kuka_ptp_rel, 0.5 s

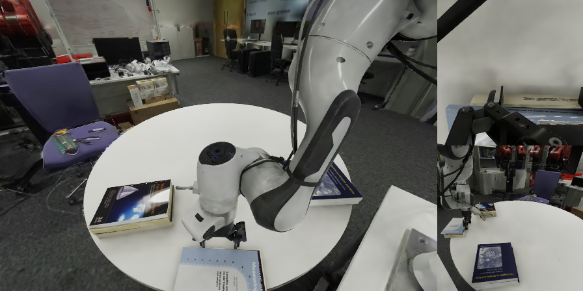R joints -4 40 35 -126 -46 153 -72, 420 323 17, -3 5 -100, -66 -75 -2, 87. Camera 228 464 562, 63 -50 -60, -64 -77 -3

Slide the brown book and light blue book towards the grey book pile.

PTP_REL {A1 -0.18, A2 0.05, A3 0.11, A4 0.07, A5 -0.08, A6 -0.10, A7 -0.04}
GRIP(87.6)
